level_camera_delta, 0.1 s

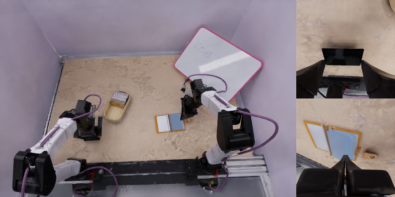R 172 893 352, -38 92 6, 92 37 10, 0. L -314 897 252, -3 99 14, 100 2 7, 85. Camera 938, -1 88 47, 100 2 0

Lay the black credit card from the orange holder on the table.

L498524506504505499496
